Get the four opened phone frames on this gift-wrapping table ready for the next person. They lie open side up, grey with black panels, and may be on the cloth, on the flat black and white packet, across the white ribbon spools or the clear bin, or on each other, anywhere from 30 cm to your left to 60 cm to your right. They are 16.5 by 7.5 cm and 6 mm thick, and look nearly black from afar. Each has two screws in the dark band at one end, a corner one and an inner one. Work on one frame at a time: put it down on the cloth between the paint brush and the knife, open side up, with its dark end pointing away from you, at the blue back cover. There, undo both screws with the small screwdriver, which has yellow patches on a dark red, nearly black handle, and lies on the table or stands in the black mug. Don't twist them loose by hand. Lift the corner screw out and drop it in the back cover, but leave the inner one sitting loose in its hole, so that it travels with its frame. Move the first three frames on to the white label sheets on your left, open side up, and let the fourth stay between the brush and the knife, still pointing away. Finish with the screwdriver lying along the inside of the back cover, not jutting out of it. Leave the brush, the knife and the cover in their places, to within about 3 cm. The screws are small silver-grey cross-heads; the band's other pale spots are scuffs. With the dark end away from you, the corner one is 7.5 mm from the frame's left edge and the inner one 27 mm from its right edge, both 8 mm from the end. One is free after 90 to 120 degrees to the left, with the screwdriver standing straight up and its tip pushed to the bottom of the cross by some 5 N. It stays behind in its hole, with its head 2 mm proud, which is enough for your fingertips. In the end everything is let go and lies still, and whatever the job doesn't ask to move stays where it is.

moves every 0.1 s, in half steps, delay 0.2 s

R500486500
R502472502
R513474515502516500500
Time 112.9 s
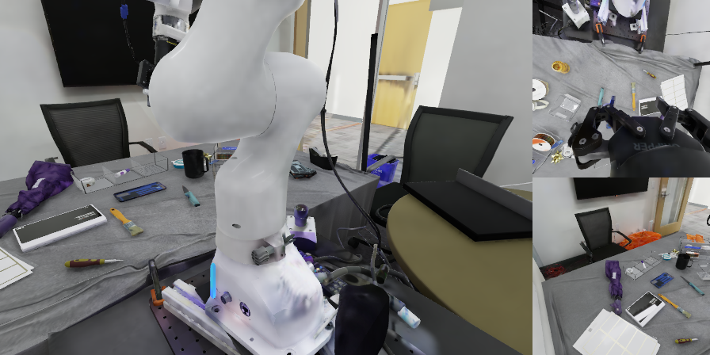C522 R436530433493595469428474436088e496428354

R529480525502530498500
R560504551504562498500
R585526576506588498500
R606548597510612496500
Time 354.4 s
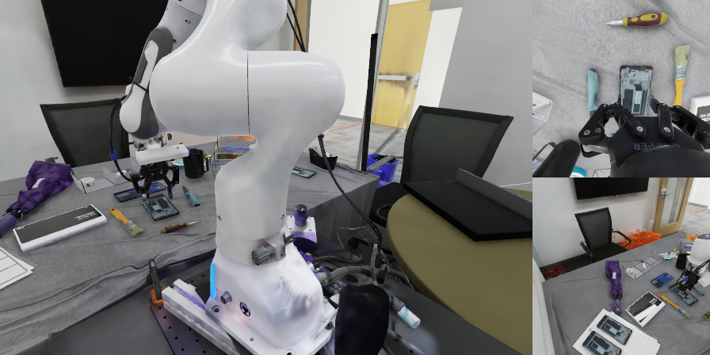C522 R416601446501600498420500441073e482451403

R489496512504500502506
R494498508
R496500506
R498502504
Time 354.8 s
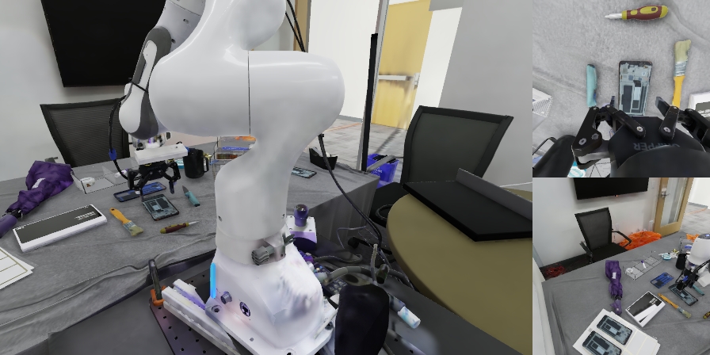C522 R414600447500600500420500440088e481451403

hold
hold
hold
hold
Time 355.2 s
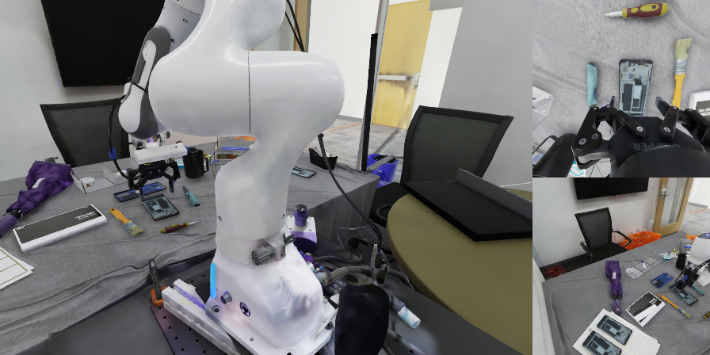C522 R414600448500600500420500440088e481451403

hold
hold
hold
hold
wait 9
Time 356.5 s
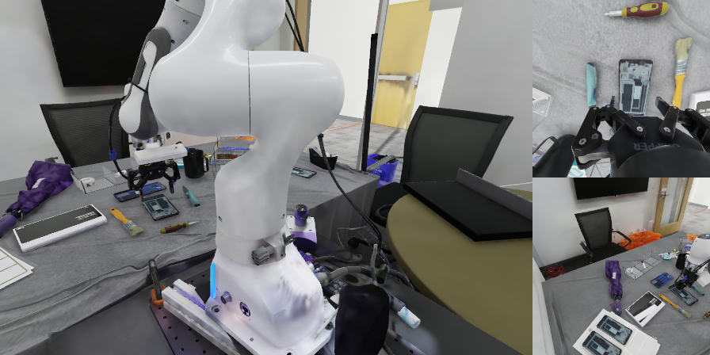C522 R414601448500600500420500440088e480451403

hold
R500512498
R500524498
R500538498
R498548500
R496542502
R492532504
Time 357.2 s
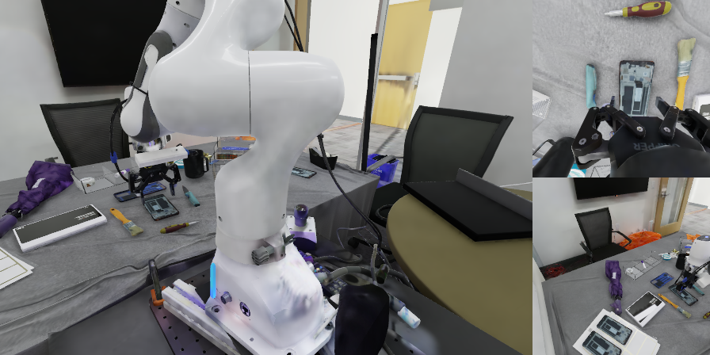C522 R415604447501600500420501440088e480453405

R492520504
R492510506
R494504504
R494502504
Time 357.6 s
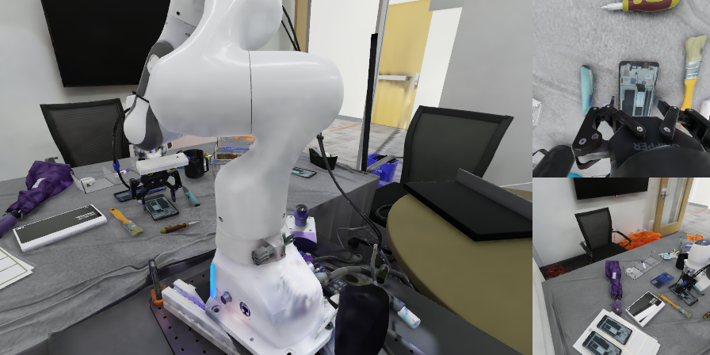C522 R415608447501600499420500440088e479456407

R494502502
R494504502
R496504502
R498504500
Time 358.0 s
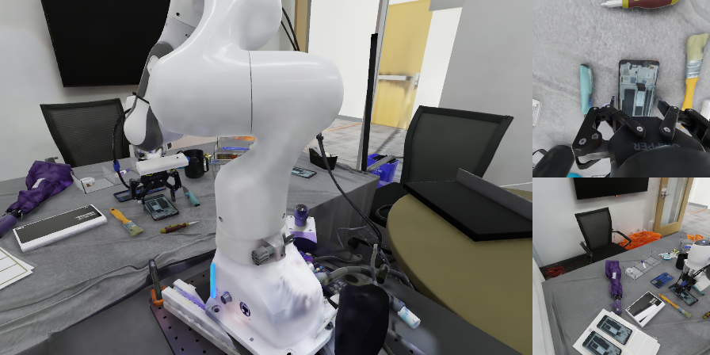C522 R414608448500600500420500440088e478456407

R500504500
R500504500
R500504500
hold
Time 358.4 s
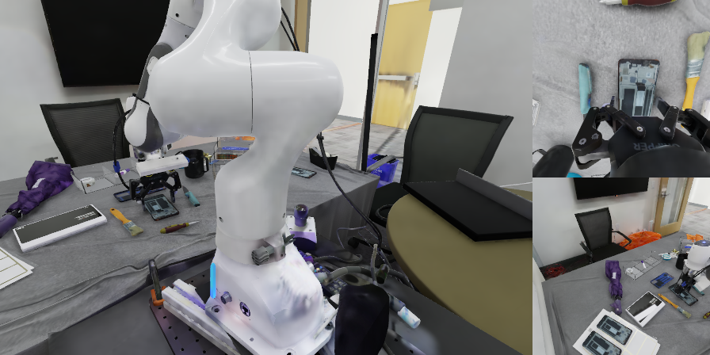C522 R414609448500600500420500440088e478456408

hold
hold
hold
R500500500500500500468
R500498500500500500468
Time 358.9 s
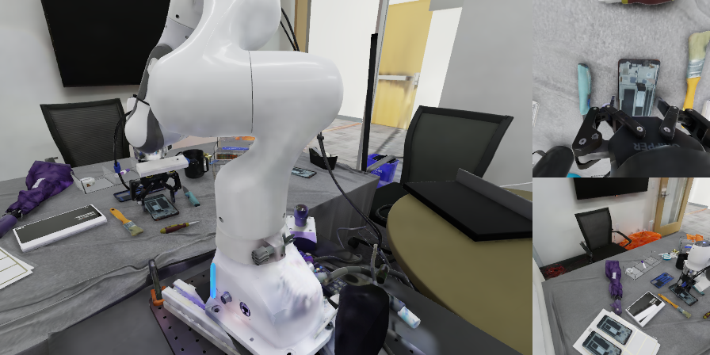C522 R414609448500600500420500440088e478457408

R500498500500500500470
R500498500500500500481
R500498500500500500481
R500498500500500500481
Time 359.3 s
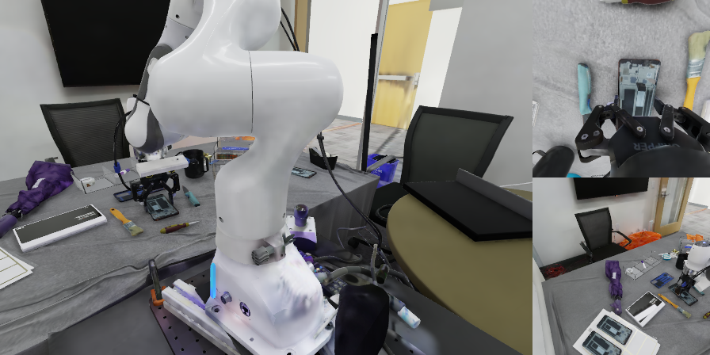C522 R414609448500600500420500440076e478456407

R500484500
R500470500
R489444483500488500490
R479420467498478500490
R459408430498454498490
R449406396498436494490
R436424363498418494490
R427444344498408492490
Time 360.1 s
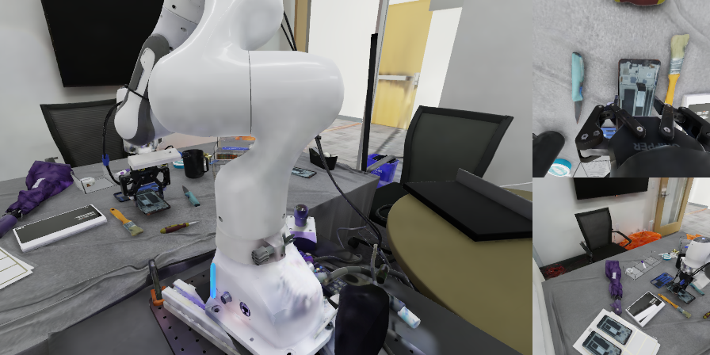C522 R404600442497600501431498428076e478453404

R425464340500402492490e458470448
R421478344502398492490e448484458
R417486350504394494490
R415488354504394494490
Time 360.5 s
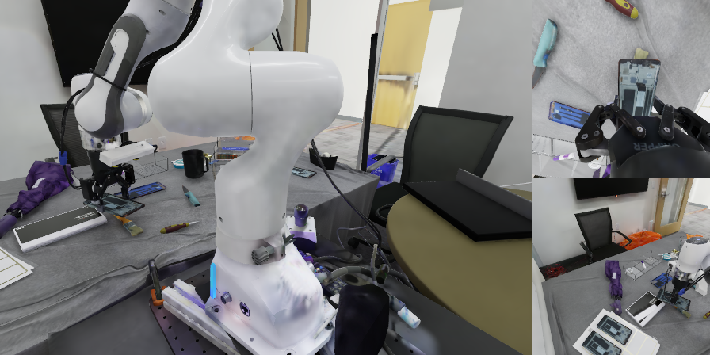C522 R389595418497600498470498405076e473450398

R408490358502394494490
R402494363502396496490
R392498365500396496490
R386500365500396496490e420550496
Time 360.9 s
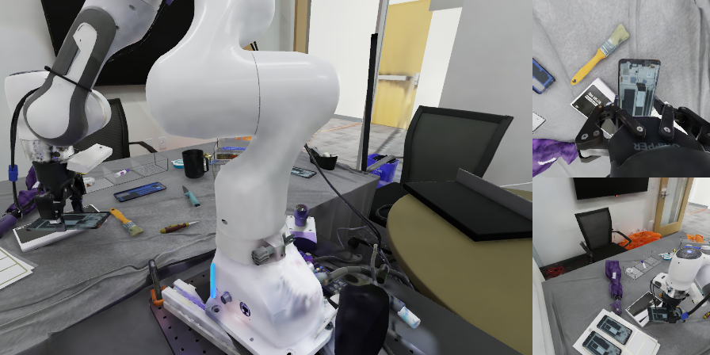C522 R375593394499600500522501402076e463451395

R386502367498398496490e414556492
R386502369498398496490
R397502385498410496490
R406504402498420496490
